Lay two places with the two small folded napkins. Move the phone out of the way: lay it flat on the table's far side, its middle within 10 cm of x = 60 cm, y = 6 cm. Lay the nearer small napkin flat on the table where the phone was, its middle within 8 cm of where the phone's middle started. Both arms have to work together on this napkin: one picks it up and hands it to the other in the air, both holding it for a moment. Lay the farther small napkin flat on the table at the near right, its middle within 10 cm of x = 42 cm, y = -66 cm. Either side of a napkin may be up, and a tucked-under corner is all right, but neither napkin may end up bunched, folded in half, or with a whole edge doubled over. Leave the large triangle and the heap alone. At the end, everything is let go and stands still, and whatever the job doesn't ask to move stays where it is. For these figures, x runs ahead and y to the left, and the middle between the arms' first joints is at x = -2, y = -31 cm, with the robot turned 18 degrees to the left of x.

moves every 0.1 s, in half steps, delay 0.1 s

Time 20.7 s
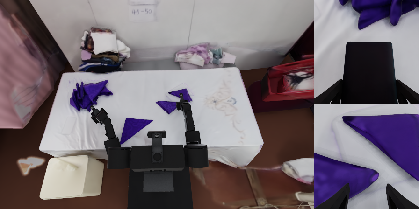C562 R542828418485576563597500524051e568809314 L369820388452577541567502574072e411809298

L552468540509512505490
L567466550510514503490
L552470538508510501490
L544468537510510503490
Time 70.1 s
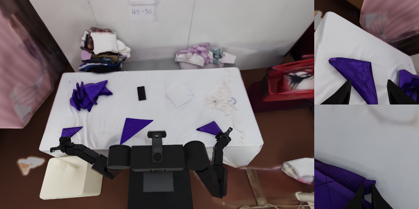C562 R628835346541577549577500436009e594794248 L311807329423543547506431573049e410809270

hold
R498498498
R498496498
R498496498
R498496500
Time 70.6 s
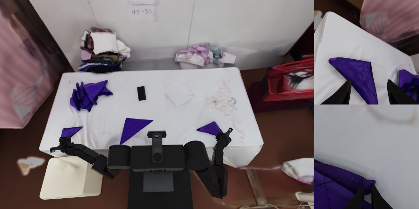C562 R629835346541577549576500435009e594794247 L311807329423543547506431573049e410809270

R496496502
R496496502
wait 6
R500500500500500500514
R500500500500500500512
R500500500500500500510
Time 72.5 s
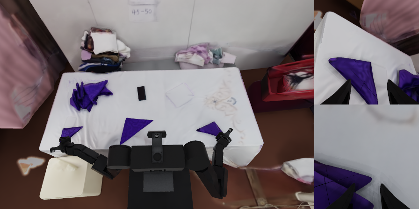C562 R629835345541577549576500435034e594793247 L311807329423543547506431573049e410809270

hold
R500464500500500500509
R498428500500500500509
R493390495504496496522
R489374491505496495518
R493416495505496495510
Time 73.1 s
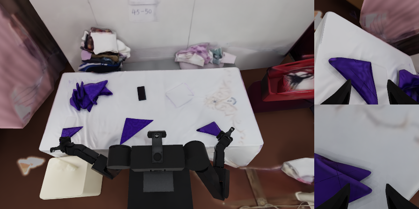C562 R627823342539579547576501435054e596791245 L311807329423543547506431573049e410809270

R497462510505496495500
R504494504
R505498505
R505498505
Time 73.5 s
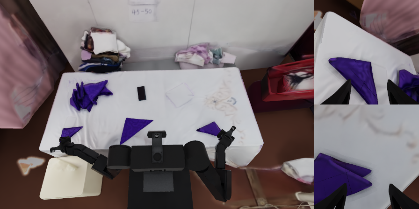C562 R625816342540577549576502436058e597788243 L311807329423543547506431573049e410809270

R505498505
R504498502
hold
hold
hold
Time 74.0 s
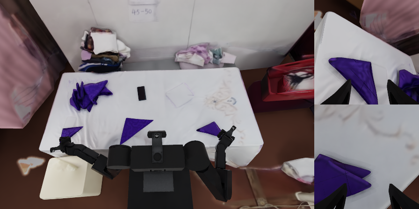C562 R626815342540577549577501436058e598788244 L311807329423543547506431573049e410809270

hold
hold
hold
hold
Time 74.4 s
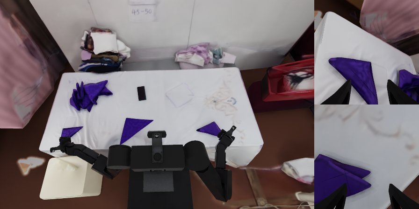C562 R626815342541577549577501436058e598788244 L311807329423543547506431573049e410809270

hold
hold
hold
hold
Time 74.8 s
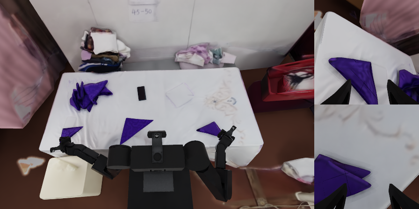C562 R626815342541577549577501436058e598788244 L311807329423543547506431573049e410809270

hold
hold
hold
hold
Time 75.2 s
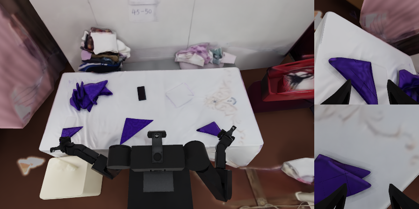C562 R626815342541577549577501436058e598788244 L311807329423543547506431573049e410809270

done
